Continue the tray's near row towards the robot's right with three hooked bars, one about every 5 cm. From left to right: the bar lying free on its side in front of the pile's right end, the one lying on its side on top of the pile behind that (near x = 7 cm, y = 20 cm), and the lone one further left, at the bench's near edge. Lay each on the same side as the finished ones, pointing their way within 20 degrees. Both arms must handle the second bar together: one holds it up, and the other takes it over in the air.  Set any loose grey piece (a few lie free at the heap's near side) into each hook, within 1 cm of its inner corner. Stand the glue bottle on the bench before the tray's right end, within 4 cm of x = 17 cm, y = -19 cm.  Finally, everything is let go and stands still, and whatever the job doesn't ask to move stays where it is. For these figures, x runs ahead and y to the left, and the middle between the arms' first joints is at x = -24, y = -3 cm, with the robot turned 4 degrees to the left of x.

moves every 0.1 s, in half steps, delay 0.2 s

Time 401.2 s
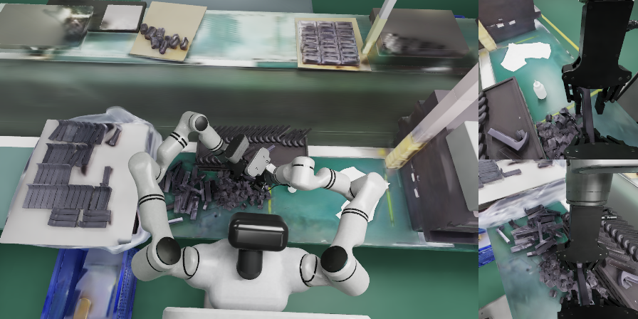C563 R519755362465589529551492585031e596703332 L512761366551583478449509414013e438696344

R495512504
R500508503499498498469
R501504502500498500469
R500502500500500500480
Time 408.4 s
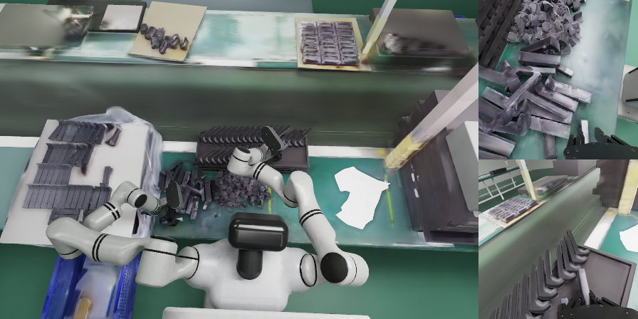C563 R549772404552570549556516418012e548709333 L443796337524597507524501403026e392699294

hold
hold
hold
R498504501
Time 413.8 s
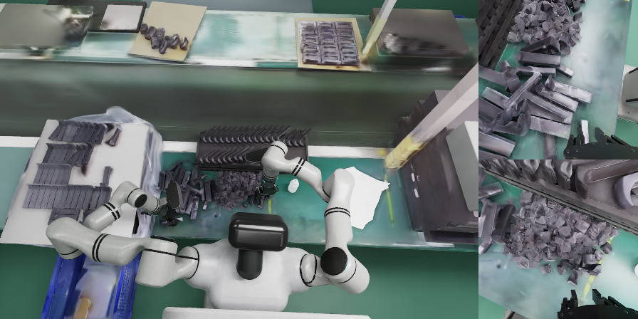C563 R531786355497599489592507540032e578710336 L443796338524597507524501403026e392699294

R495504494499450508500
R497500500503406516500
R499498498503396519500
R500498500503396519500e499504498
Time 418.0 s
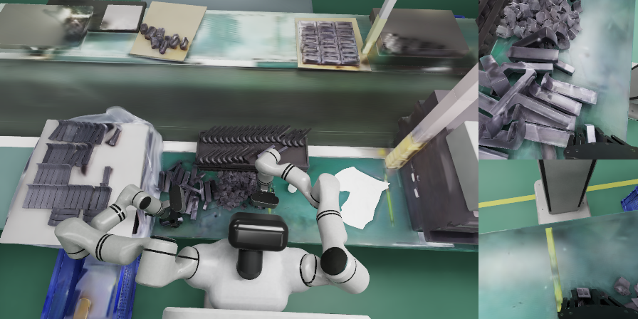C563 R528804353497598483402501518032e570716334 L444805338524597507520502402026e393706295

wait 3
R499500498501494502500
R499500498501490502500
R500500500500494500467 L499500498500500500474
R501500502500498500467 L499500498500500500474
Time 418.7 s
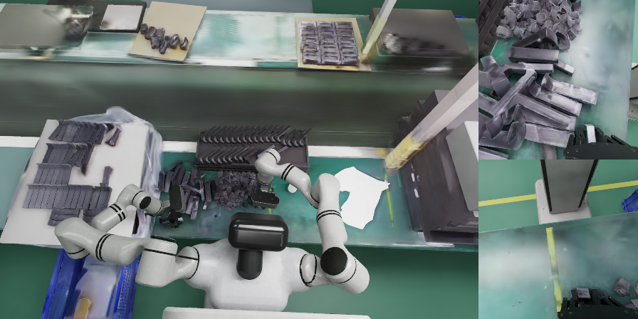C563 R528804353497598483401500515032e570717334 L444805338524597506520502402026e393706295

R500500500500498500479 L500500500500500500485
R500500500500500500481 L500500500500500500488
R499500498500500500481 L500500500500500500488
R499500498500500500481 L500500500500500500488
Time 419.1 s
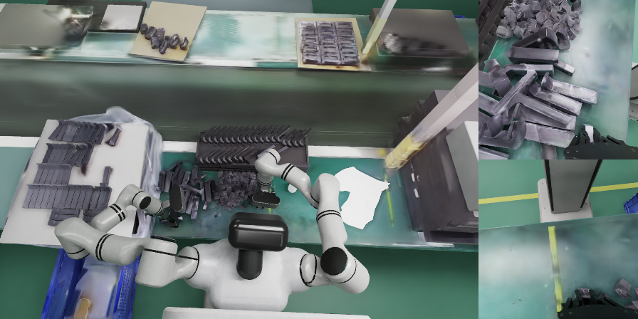C563 R528804353498599483401500513020e570716334 L444805338524597507520502402013e393705295

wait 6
R499492490 L502474499
R497484481 L503446500
R504462486 L509436508495494497490
R508442493500502500490 L516438510489490494490
R512432514503512500490 L533448514482486489490
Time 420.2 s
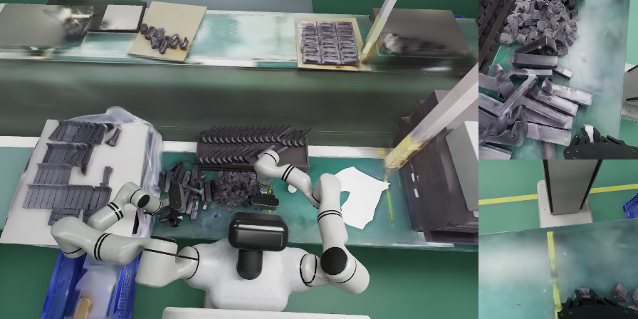C563 R527801350497598483401500513020e572716334 L444798338525597505521500402013e393702296

R518434527504520499490 L541458517477482486490
R526442539504530499490 L550464520474482483490
R528450544506536500490 L554466519474482483490
R531456548507538499490 L554468517474480483490
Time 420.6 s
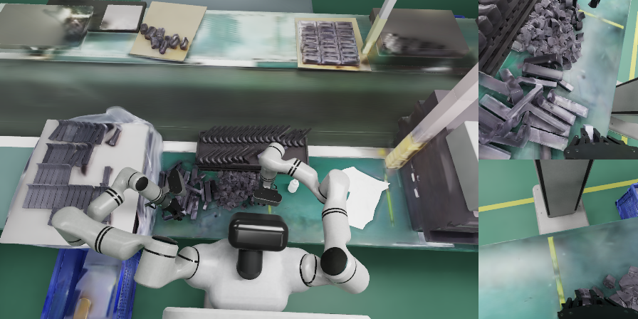C563 R530789353496599484403500524020e576711336 L450789340532595495531484406013e394699303

R529460546507536499490 L553468515476480481490
R528464544506536500490 L550470515474482483490
R528464547506538500490 L548470516474482483490
R528468544506538500490 L550470515474480483490
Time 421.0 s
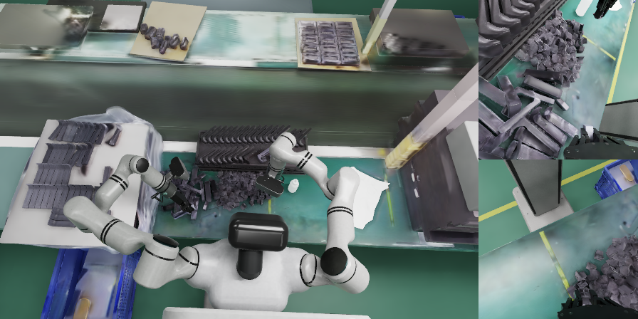C563 R535781362492599490413498549020e581706336 L460782344545588484542463417013e399702312

R525470544506536500490 L549472513473480481490
R527472546506536500490 L546472513473482481490
R525474544507538499490 L543472513474482483490
R522478544507538499490 L544472514474480483490
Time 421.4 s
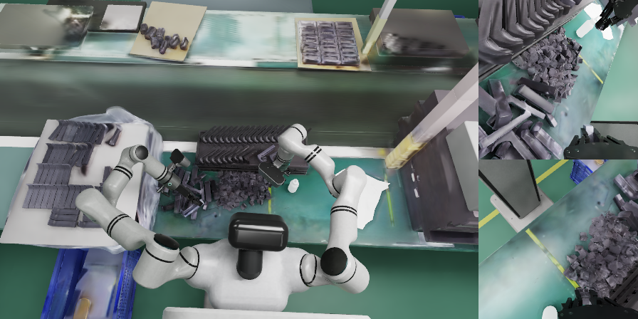C563 R540775370490599496429496570020e584702336 L469777347558577475547443433013e404705319

R522480544506536500490 L543474513473480484490e528530520
R522482544506536500490 L543474513474482483490e529530518
R521484543507538499490e494498502 L542476511474482483490
R518488542507538499490e493500501 L540476513474480483490
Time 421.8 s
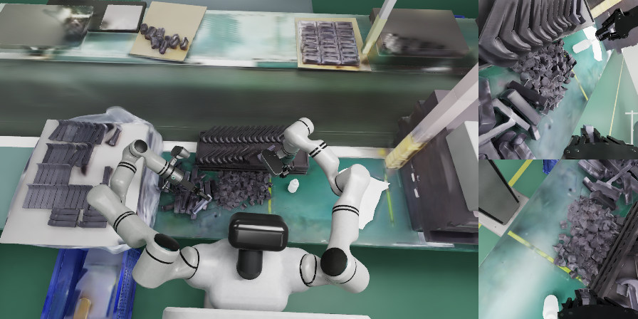C563 R544771379490599502451493587020e585700337 L477772350571565471548426453013e409710323

R519494537504536499490 L539474514473480481490
R517496538506536500490 L539474514473480481490
R516496539506536500490 L539476514474480483490
R516498539506536500490 L537476513474480483490
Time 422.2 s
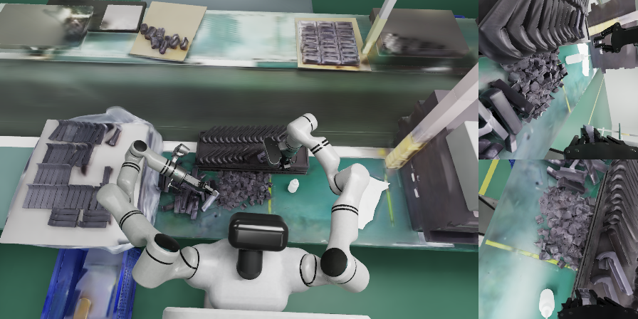C563 R548769387492599509476489597020e584699337 L484767353582550471544414475013e414714326

R513500539506536500490 L535478512474480483490
R510504533506532500490 L529482512477482486490
R509504529504528499490 L525484510480484486490
R507502515503516500490 L515490508489490491490
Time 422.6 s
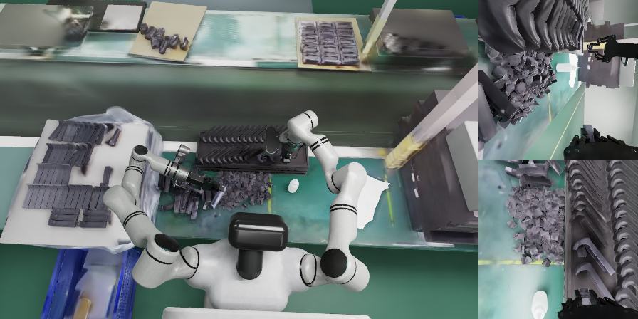C563 R551769395495599515503485599020e581698338 L491763355590535476536407498013e417719326

R502500506499550508490 L505496503
R503500500496592517490 L503496503
R503500500496604517490
R502502499496606517490
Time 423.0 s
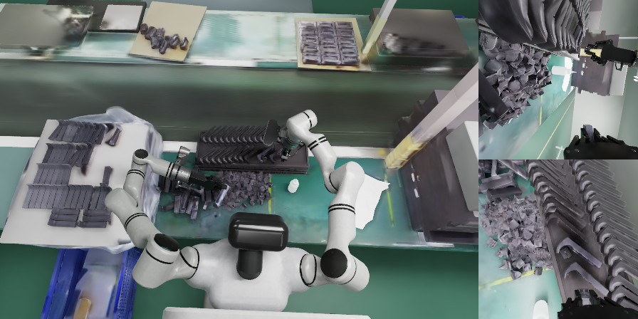C563 R552769398496598517537485592020e580698338 L493761356593529478531405506013e417721325

R502502499494604518490
R502502499494604518490
R502510499497558508490
R496516498498512501490
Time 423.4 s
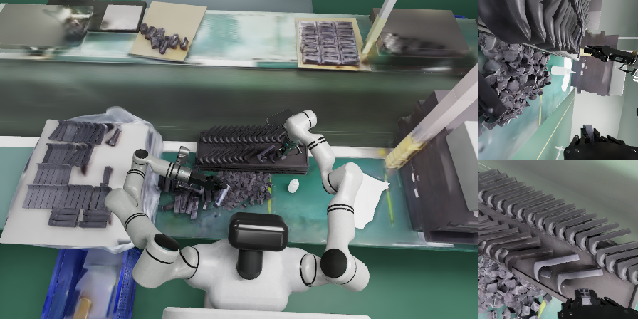C563 R552769398496598517593497537020e579699338 L494761356593529479531405506013e417721324

R496516498e493520498
R502510499e496516498
R500512494
R497514497
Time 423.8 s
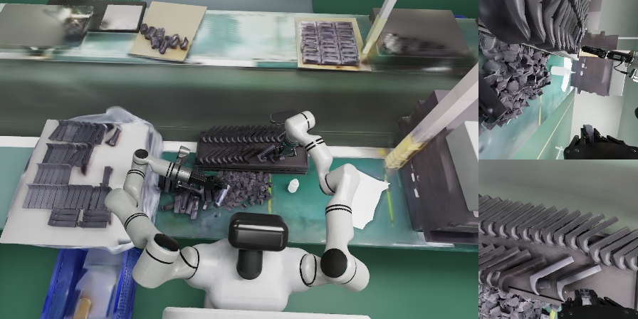C563 R551771398496598517598500522020e577701338 L494761356593529479531405506013e417721324

R497516500
R499514498
R502508499
hold
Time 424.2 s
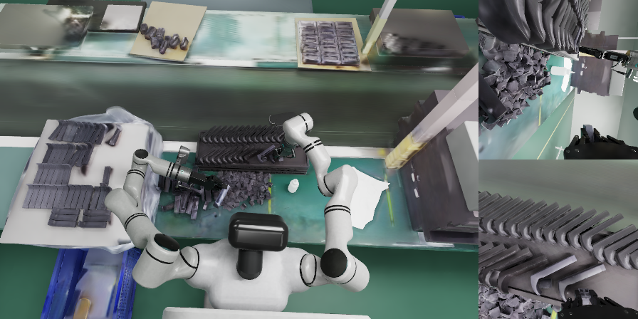C563 R550774397496599516598500522020e577703338 L494761356593529479531405506013e417721324

hold
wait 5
R497508500
R492514499500504500490
R490518498
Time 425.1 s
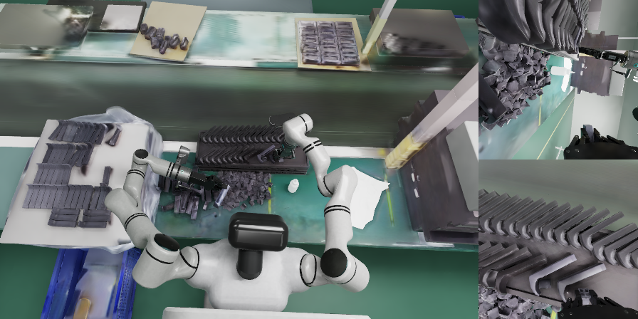C563 R550775397497599516598500522020e576704338 L494761356593529479531405506013e417721324

R493516498
R497508500500502500514
R502504499500502500506
hold
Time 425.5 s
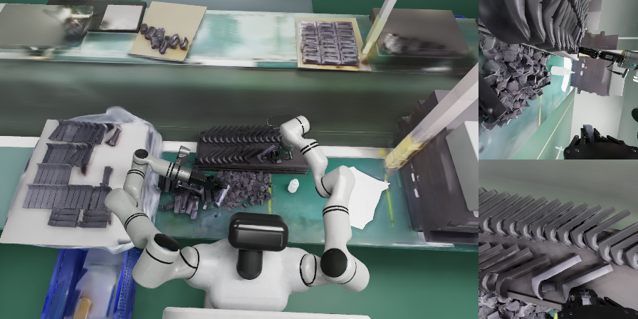C563 R549777397497599517598500520020e575705337 L494761356593529479531405506013e417721324

hold
hold
hold
R500486500
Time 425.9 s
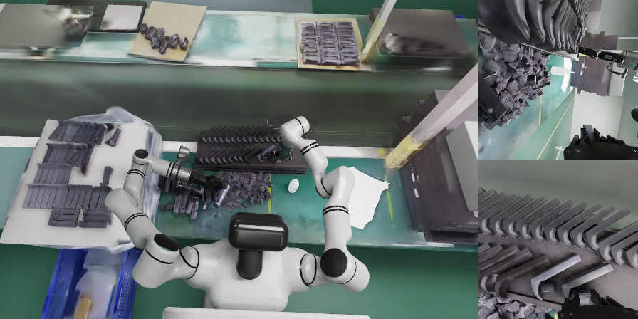C563 R549777397497599517598500520026e575705337 L494761356593529479531405506013e417721324

R500470500
R501466502
R503472503
R522484504
R541492507
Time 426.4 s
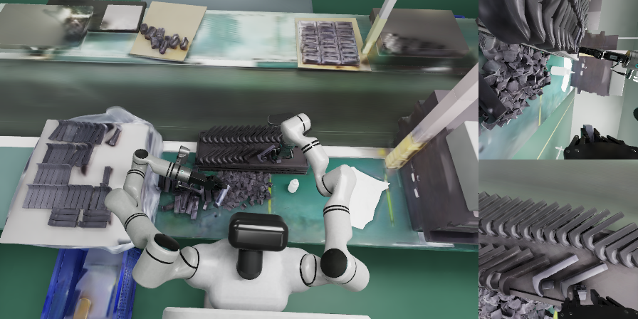C563 R549773397497599517598499519026e576703338 L494761356593529479531405506013e417721324

R549504508
R543508507
R522522504
R507530502
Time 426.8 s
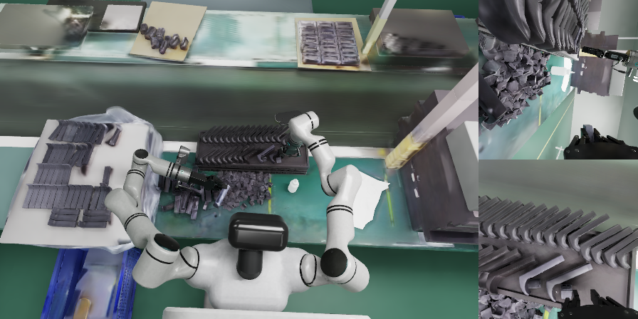C563 R557772398497599517598499520026e579702337 L494761356593529479531405506013e417721324

R499528498
R492518497
R486512496
R483508499
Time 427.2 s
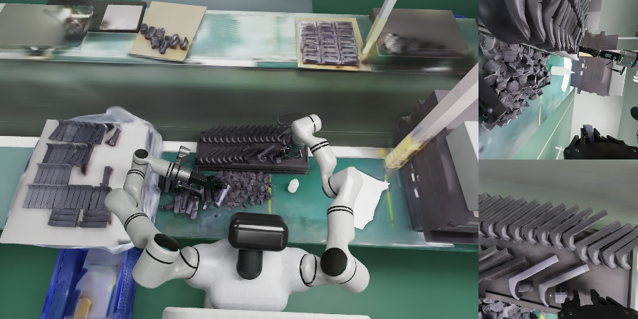C563 R558777399497599517598500519026e580704337 L494761356593529479531405506013e417721324

R489504499
R489502499
R486500499
R483500499
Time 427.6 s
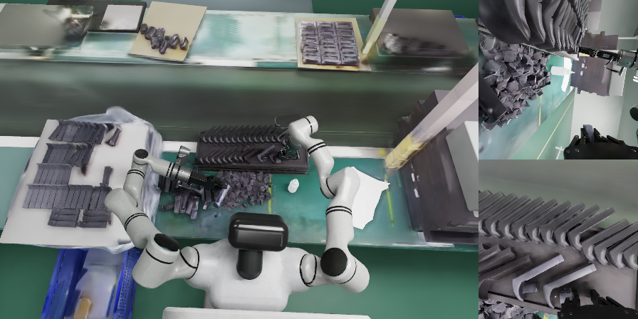C563 R556778398497599516598500519026e579705337 L494761356593529479531405506013e417721324

R486500499
R492500499
hold
hold
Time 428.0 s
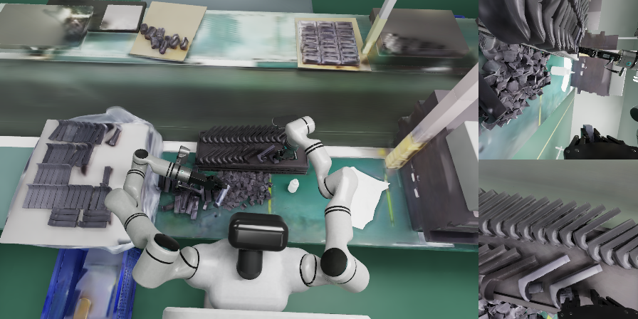C563 R553778398497599517598500519026e578705337 L494761356593529479531405506013e417721324

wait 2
R506478500 L508494503490494495490
R511454501 L518490508482488492490
R500434494498504504500 L523488509478484487490
R487430485495508507500 L523486509480484486490
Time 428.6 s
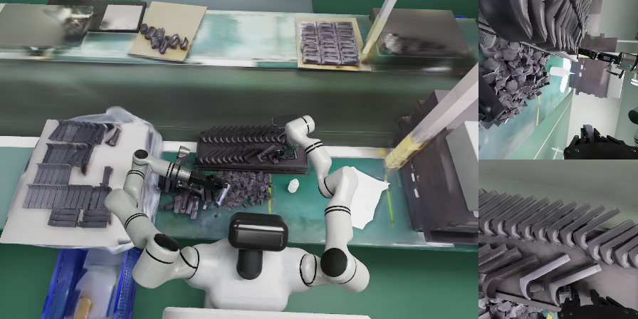C563 R554776398497599516598500519026e577704337 L495760357594526480529405512013e417722324

R484444485495508507500 L519490507482486489490
R477452477492510509506 L519490507482486489490
R468452464488516513506 L519490507481486487490
R465454466489516515500 L518490506482486489490
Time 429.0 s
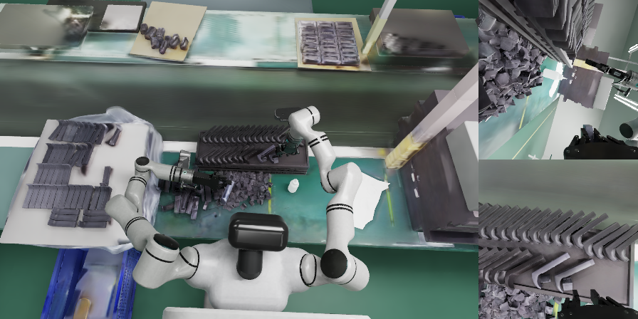C563 R552764395494599513599504513026e578698338 L499757359598516488519406528013e417726320

R465456466489516515500 L521490509481484487490
R463454461486520517500 L520488511480482486490
R471464470488514513500 L517492507484488490490
R472464471488516513500 L517490507481486487490
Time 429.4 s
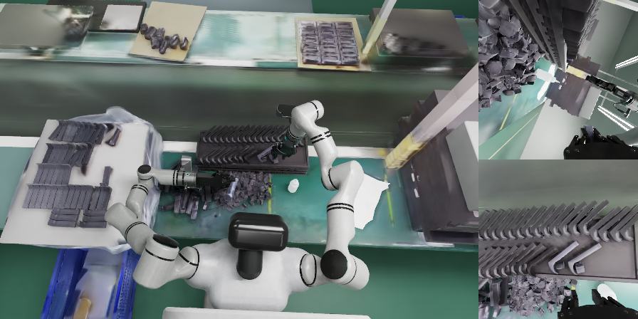C563 R545756387484599505599516499030e577694339 L503755361600507498507410542013e416730314

R466456464485522519500 L522488510476480484490e507536454
R463454461483524523500 L525488510471478482490
R466458464481524521500 L523490512473478484490
R471464467481524521500 L522490513473478484490
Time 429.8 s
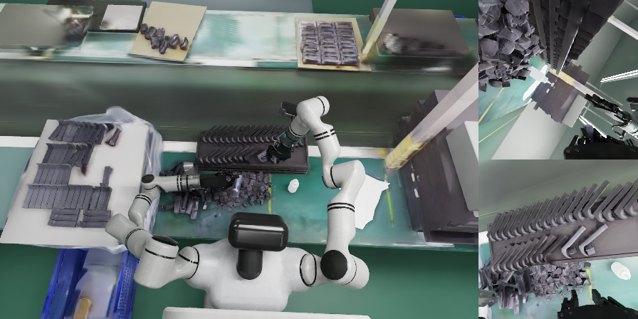C563 R537747380473596498595527482030e578692339 L506752363600498509493417556013e416736307

R471464470481524521500 L520490511473478484490
R475468471481526521500 L520490511471478482490
R478470474481524521500e533514492 L520490511471478482490
R482474476481524521500e537516491 L519492510473478484490
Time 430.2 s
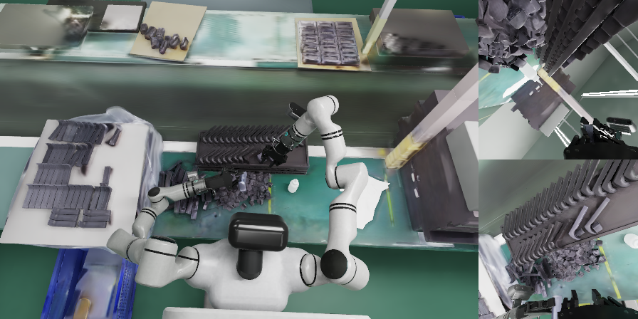C563 R531740373457590492584536460030e581693338 L511750366596490526474432568013e418741296

R484476482486522520500 L516492510477480486490e529524445
R489484488491514514500 L511496506485486489490e525518462
R491488489491514511500 L508496506488488492490
R488488489491514514500 L510496505488490492490
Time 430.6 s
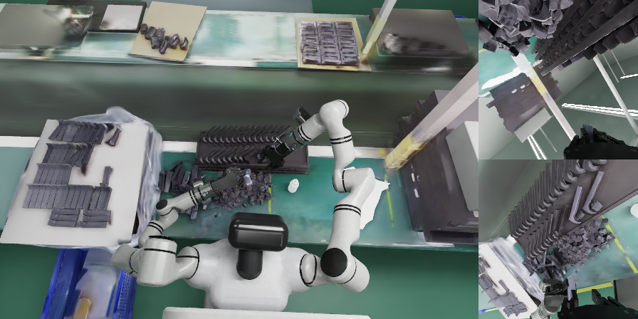C563 R527735369444582490570541442030e586697337 L514748368590486541458448574013e422745286

R491490489492512512500e528512489 L508496503491492492490
R493492492492510509500e526506490 L507498502490494495490
R496488495492510509500 L506498500495496497490
R495490494491512511500
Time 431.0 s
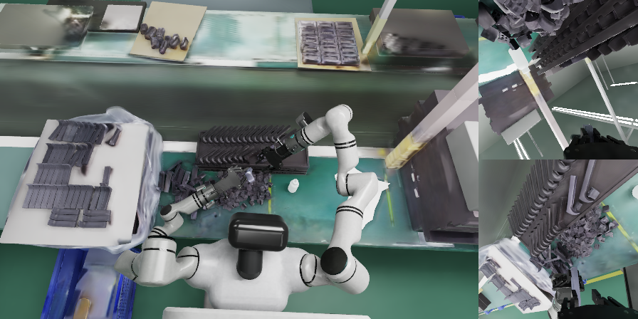C563 R524733367436577490561542433030e590701335 L515747369586486549450456575013e424747282

R492490491492512512500
R495494494495508507500
hold
hold
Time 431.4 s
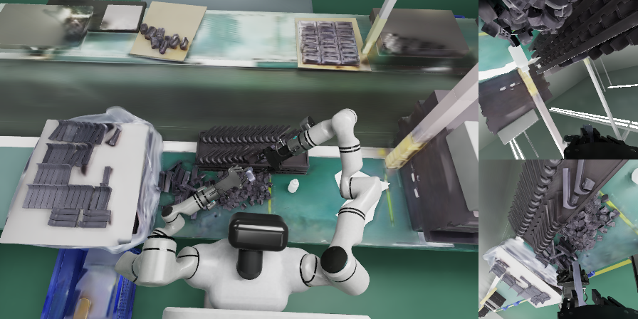C563 R523731365431572491552541425030e593703333 L516747369585485550449458575013e425747281

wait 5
R487514498
R476526497
R483522496
R486518496
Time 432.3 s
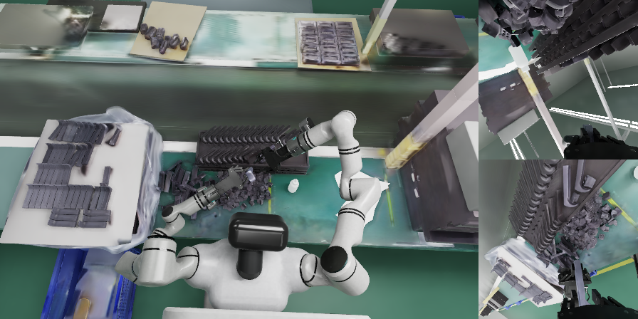C563 R522732365430571492552542425030e592705333 L516747369585485550449458575013e425747281

R485520498
R482522497
R485518498
R493510498
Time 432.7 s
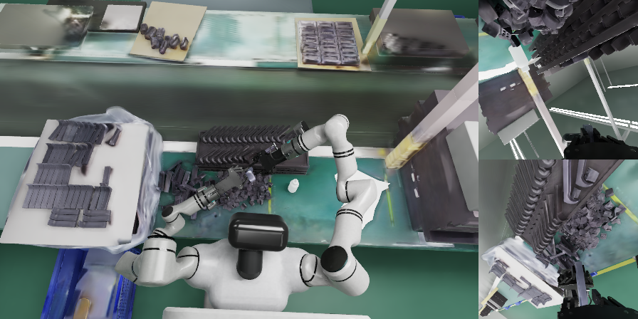C563 R518736364430571491552542425030e591708333 L516747369585485550449458575013e425747281

R496510498
R493512498
R490514498
R490512498
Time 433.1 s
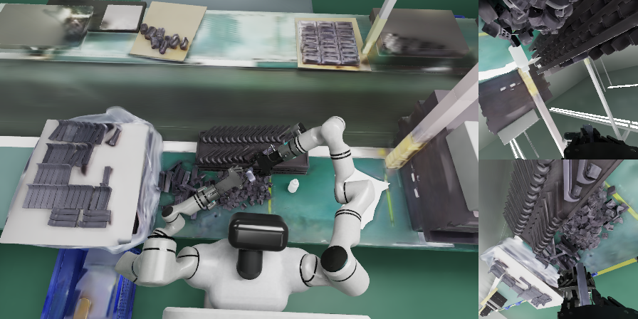C563 R516738364430571491552542425030e590710333 L516747369585485550449458575013e425747281

R492510499
R497506500500498500469
R500504500500498500469
R500502500499500498480
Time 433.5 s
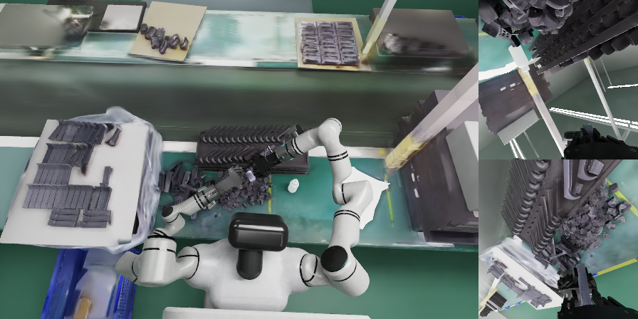C563 R514740364430571491552542425025e589711332 L516747369585485550449458575013e425747281

R500502500499500498489
R500502500500500500489
R502502499500500500489
hold
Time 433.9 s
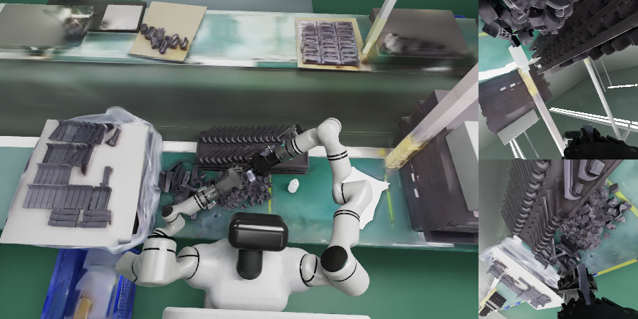C563 R514740364430571491552542425012e589711333 L516747369585485550449458575013e425747281

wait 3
L500498500500500500515
L500498500500500500515
L500498500500500500512
hold
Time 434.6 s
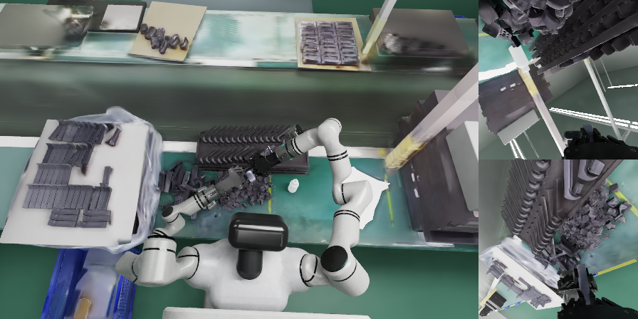C563 R514740364430571491552542425012e589711332 L516747369585485550449458575018e425747281

hold
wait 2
L473504487
L447508472
L456508480
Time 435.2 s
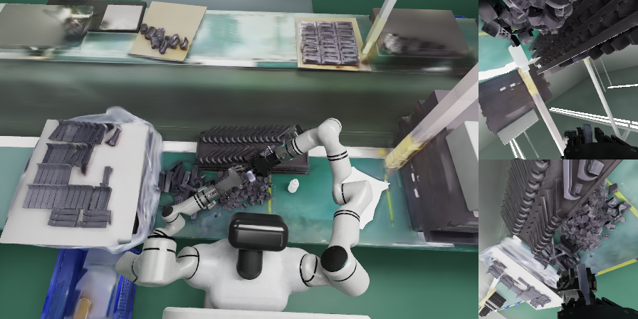C563 R514740364430571491552542425012e589711332 L515747369586485550449458575026e424747280

R511506509503502492490 L456502483
R521514519505504485490 L442494479
R525514523506506482490 L429496479
R528516526506506479490 L430492481
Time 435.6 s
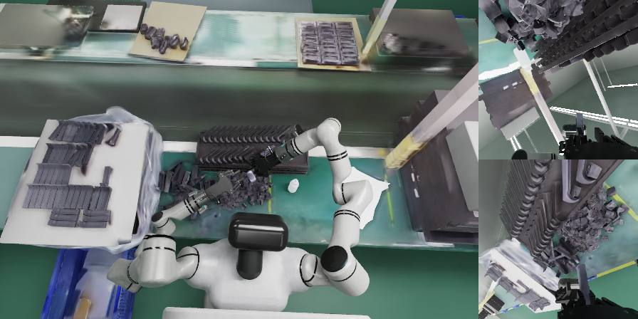C563 R516741365433574492553541425012e589710333 L506747364586485550449458575026e420744275

R533516529506508476490 L429490485e483484478
R535516531507508475490 L427488486e487484479
R523510520505504485490 L457494490
R525512523506506482490 L457492490
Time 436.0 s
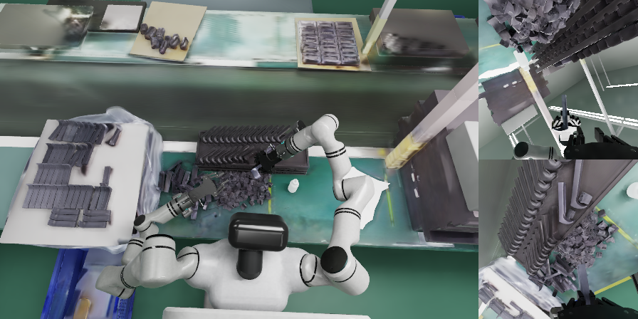C563 R522745370445583498555535424012e589706334 L491744361585485550449458575026e415740270

R539522532509510474490 L441486487
R533516529507506478490 L445492492
R536518532507506475490 L476498494
R545524540509510468490 L496500498
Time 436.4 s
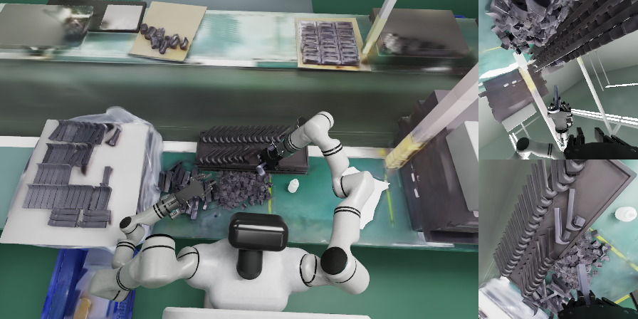C563 R528749375458591505557530423012e587702336 L481742359585485550449458575026e412737268

R551526546511512464490
R551526546512512465490
R548526546512510465490
R548528543511510464490
